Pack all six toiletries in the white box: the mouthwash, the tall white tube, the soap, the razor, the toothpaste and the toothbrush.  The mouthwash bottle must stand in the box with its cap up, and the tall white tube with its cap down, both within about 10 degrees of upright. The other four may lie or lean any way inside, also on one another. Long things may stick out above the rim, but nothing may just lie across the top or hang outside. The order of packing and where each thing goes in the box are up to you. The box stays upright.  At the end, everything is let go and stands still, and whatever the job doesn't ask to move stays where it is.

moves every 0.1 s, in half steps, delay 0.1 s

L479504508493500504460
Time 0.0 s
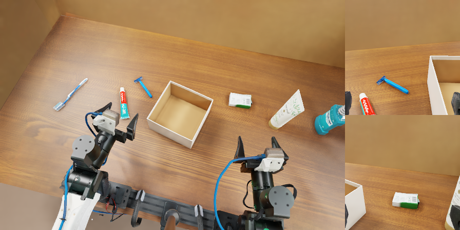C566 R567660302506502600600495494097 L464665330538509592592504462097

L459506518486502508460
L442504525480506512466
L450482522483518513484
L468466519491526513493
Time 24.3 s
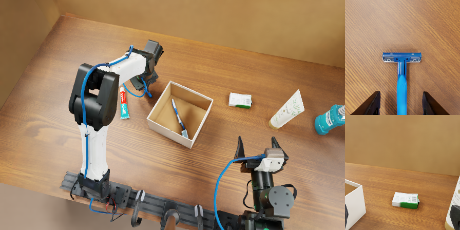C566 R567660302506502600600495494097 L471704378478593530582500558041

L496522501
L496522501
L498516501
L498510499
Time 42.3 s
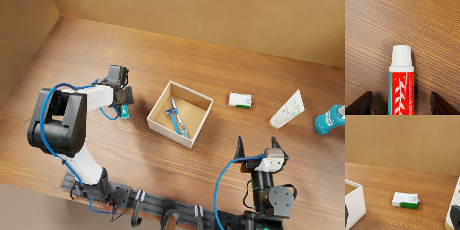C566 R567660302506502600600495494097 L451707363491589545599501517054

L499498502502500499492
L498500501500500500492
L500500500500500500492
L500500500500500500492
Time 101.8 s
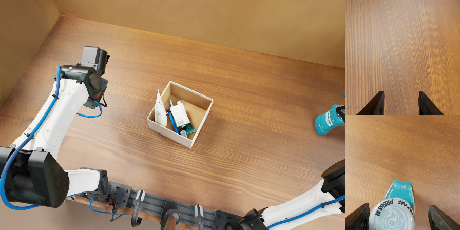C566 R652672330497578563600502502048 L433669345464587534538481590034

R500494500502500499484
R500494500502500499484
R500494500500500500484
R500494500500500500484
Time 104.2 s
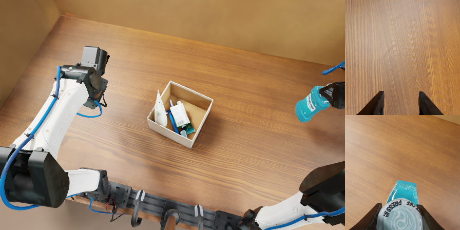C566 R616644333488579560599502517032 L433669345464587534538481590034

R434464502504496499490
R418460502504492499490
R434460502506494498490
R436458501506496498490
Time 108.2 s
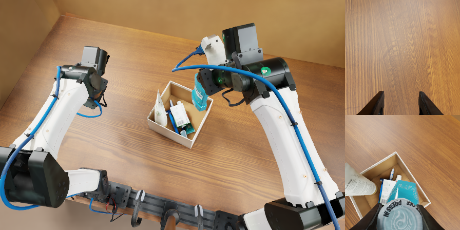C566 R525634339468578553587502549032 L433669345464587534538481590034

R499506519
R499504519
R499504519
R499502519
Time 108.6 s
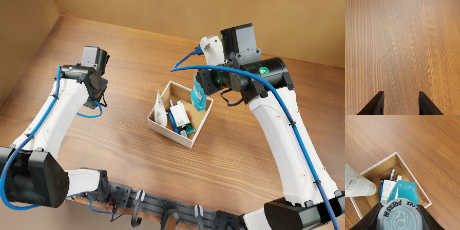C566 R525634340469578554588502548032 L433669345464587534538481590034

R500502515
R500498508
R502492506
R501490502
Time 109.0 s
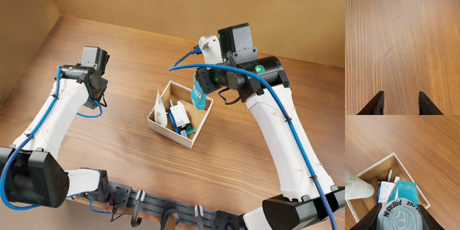C566 R525636341471579554588501547032 L433669345464587534538481590034

R501492502
R501492502
R500492500
R500492500
R500492500
R500492500
R500492500
R497508503
R493522506
R494542502
R499566488491500498490
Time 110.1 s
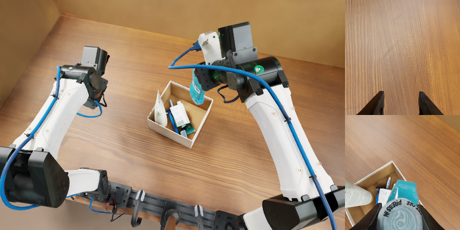C566 R524636345469576558588499547032 L433669345464587534538481590034

R503570482491500496490
R505560482493500498490
R507556481
R509558479
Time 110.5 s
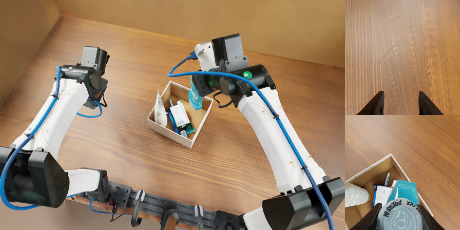C566 R524647345470578555588500547032 L433669345464587534538481590034

R513562480
R517566481
R522566483
R524562483
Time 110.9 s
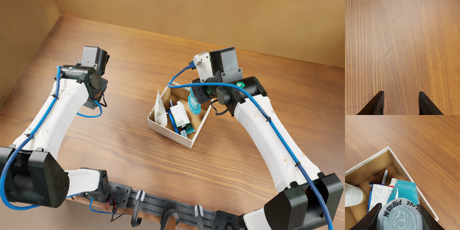C566 R524658345470578555588500547032 L433669345464587534538481590034

R520544482
R517536485
R511530489
R509530489
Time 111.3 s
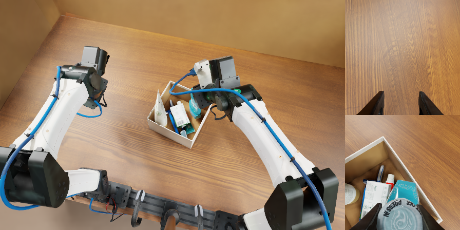C566 R525664345471578556588499547032 L433669345464587534538481590034

R509534487
R509532487
R509534487
R509538487494498500490
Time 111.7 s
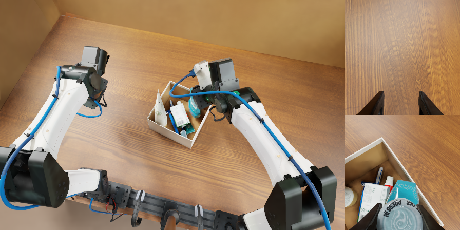C566 R525665346471577557588499547032 L433669345464587534538481590034

R511544487494498500490
R511546487492498500490
R510542485492498500490
R510536485491498498490
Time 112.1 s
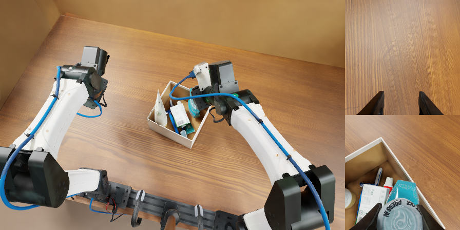C566 R525667346470576558588499547032 L433669345464587534538481590034

R510534485491498498490
R511532487491498498490
R510532485491498498490
R510532485491498498490
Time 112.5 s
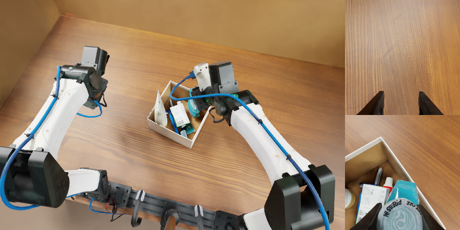C566 R525668346470576557588499547032 L433669345464587534538481590034

R507528488492498500490
R504516493
R501508496
R499506498
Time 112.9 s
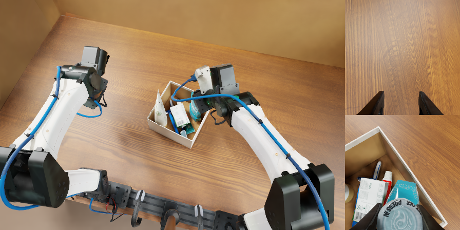C566 R526670345470578555588500547032 L433669345464587534538481590034

R499506498
R499506498
hold
hold
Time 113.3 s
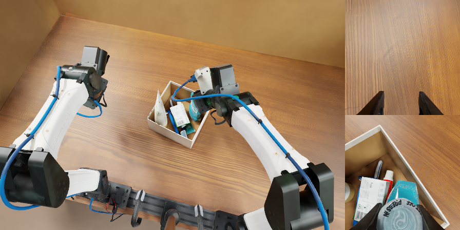C566 R526671344470578554588501548032 L433669345464587534538481590034

hold
hold
R502500499500500500534
R502500499500500500534
R502500499499500498520
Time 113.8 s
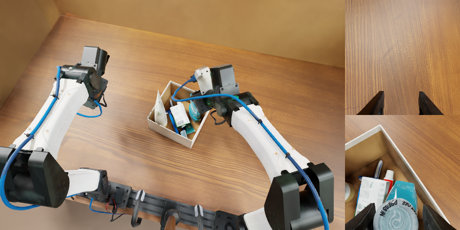C566 R526671344469578554588501548064 L433669345464587534538481590034

hold
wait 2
R504480499
R505460496
R507434496
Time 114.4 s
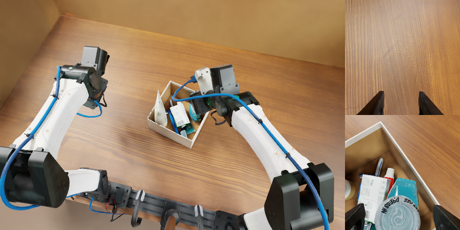C566 R526671343470580552588502548064 L433669345464587534538481590034

R508412498508502500500
R515396485509502502500
R519386478511502501500
R523384471511502501500
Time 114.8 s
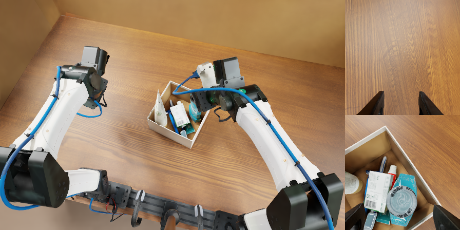C566 R528659340470581551588502548064 L433669345464587534538481590034

R522388467511500501500
R520406469509500502500
R516420475509500502500
R508448485507498502500
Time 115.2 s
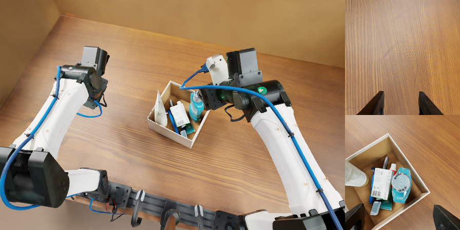C566 R531645335471580553588501547064 L433669345464587534538481590034

R502468493
R499480496
R498484494
R499482496
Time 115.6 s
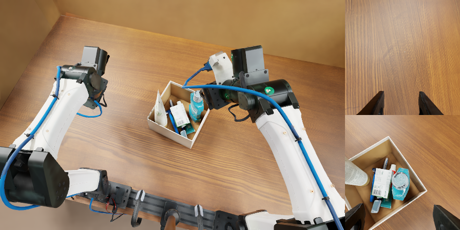C566 R532643334471579554588500548064 L433669345464587534538481590034

R499484496
R499486498
R499492498
hold
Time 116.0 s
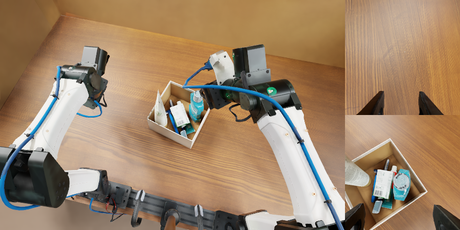C566 R532641334470578555588500548064 L433669345464587534538481590034

hold
hold
hold
hold
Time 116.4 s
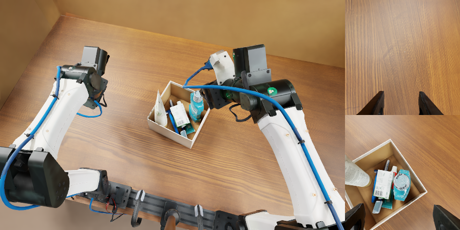C566 R532641334470578555588500548064 L433669345464587534538481590034

hold
hold
hold
hold
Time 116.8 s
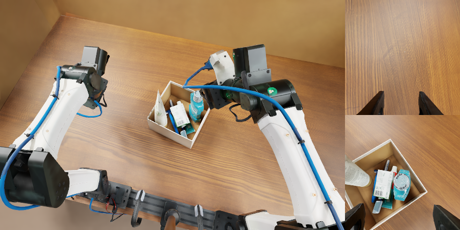C566 R532641334470578555588500548064 L433669345464587534538481590034

hold
hold
hold
hold
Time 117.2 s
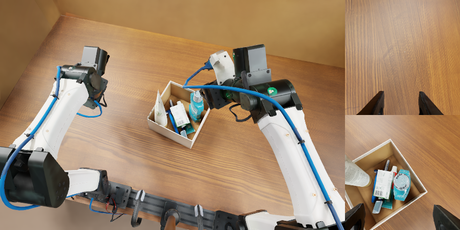C566 R532641334470578555588500548064 L433669345464587534538481590034

done
